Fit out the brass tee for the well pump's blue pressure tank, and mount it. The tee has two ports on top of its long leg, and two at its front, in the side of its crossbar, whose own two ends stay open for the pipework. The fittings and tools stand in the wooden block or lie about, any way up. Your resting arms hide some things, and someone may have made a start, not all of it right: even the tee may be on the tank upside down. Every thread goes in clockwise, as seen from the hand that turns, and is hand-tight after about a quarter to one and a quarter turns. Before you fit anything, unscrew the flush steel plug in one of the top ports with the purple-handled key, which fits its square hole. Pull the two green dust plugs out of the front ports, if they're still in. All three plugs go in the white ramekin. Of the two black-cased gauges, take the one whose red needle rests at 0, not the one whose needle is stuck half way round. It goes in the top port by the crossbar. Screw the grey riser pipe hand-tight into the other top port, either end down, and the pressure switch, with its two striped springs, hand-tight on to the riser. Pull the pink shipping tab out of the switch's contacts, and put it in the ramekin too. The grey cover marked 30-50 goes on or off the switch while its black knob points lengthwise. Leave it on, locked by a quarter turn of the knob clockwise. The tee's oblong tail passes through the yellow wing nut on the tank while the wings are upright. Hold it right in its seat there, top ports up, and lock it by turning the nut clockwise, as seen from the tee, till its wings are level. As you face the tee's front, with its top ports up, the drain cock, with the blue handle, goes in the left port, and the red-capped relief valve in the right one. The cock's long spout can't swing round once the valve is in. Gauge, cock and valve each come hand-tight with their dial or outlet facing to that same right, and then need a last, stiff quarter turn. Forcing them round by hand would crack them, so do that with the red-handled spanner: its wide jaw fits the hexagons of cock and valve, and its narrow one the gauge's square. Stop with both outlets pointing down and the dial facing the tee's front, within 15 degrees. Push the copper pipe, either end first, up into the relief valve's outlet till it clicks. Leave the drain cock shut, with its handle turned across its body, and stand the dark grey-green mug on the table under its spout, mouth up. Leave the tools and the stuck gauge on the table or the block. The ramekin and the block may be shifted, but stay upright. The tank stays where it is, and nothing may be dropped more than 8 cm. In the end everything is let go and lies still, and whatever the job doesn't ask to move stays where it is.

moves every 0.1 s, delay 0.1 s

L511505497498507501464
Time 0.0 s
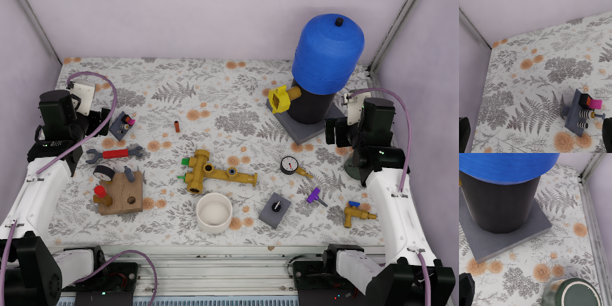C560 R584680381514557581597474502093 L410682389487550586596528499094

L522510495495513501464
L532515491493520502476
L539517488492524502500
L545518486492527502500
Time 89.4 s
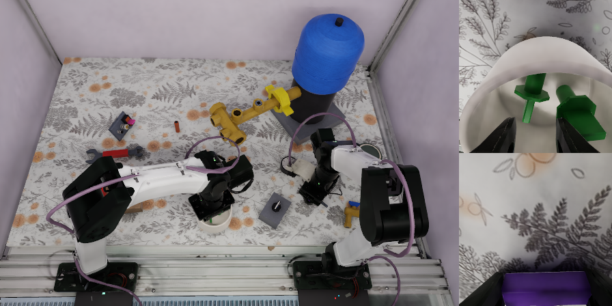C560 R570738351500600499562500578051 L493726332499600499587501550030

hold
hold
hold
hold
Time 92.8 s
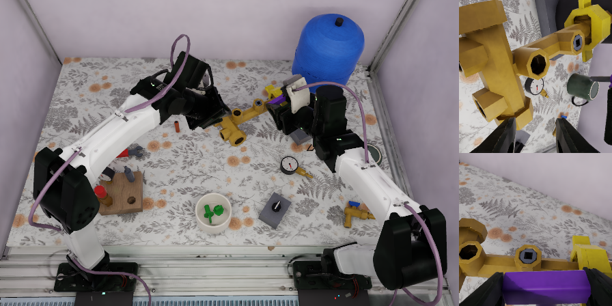C560 R534677394448536578582494557051 L501680383560573532572433518030

R480462516522503517490 L519462524514507485500
R481465514521502516490 L516465519513506488500
R484463511521502516490 L515469513511505490500
R484464509520502515490 L514472509510505491500
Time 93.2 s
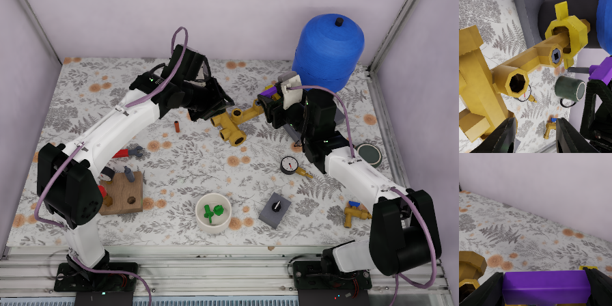C560 R529675400447521582584496554051 L503678388566568534568428513030

R487468504517501513490 L513474508509504492500
R490470501514501511490 L513474509509503492500
R492472499513500510490 L512475509509503493500
R492477498511500509490 L511477508509503493500
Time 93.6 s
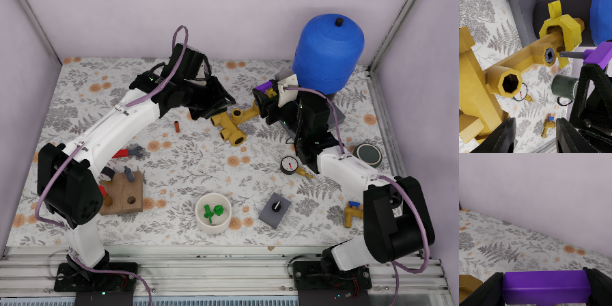C560 R526674403448512585585497553051 L504676389568566534566426511030

R491483497509500508490 L508483506507502495500
R491485497508500507490 L505491503504501497500
R492482496508499507490 L502496501
R494479495508499507490 L501498500
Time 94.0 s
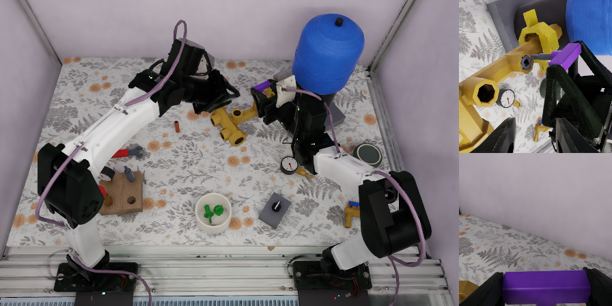C560 R525675404448509585585498552051 L506671391571560536563422504030

R495478494508499506490
R495478494508499506490
R495478494508499506490
R495479494508499506490
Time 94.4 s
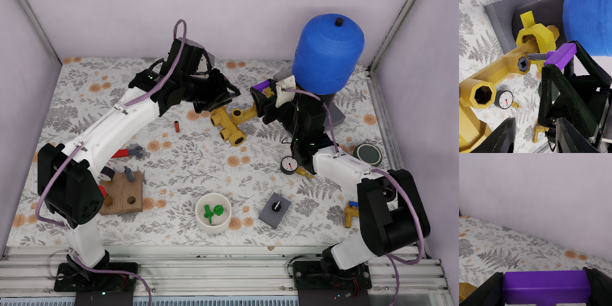C560 R525675404448508585585499552051 L507671391572559537562422504030

R496480494507499505490
R497481496506500504490
R499483497505500503490 L499502499
R501487498504500502490 L499502499
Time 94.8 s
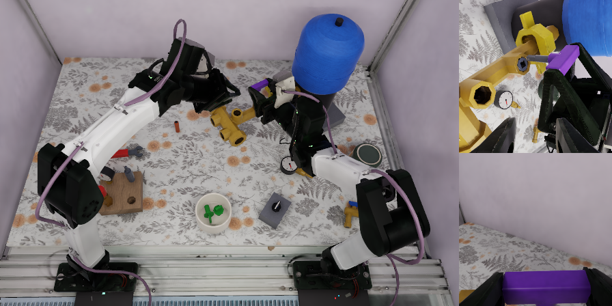C560 R523673404447503585585500553051 L507671391572559537562422504030

R501490498 L499502499
R501494499 L499502499
L499502499
R501502500 L499502500
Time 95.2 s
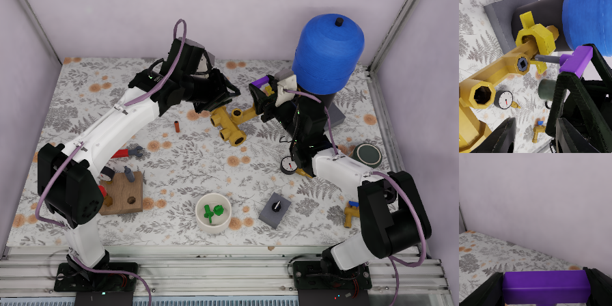C560 R523669403447499585585500553051 L507671391572559537562422504030

R501503500 L499502500
R501503500
R500503500
R500503500
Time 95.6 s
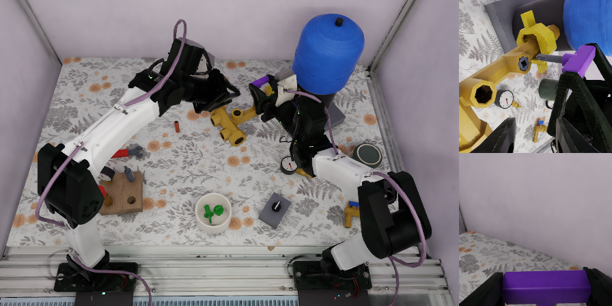C560 R523669403447499585585500553051 L506671391572559537562422504030

R500503500
R500503500
R500503500
R501503500
R501502500
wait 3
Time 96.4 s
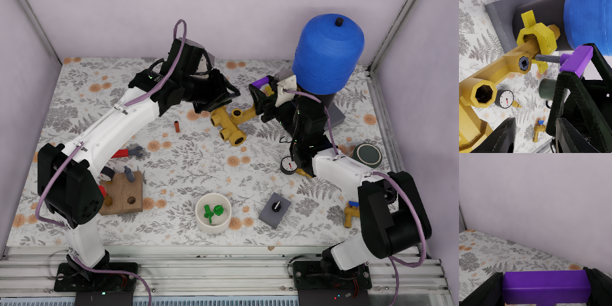C560 R524670403447500585585500553051 L506671391572559537562422504030

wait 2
R502508500495502497490
R503516501491503494490
R503518501489503494490
R503510502491504494490
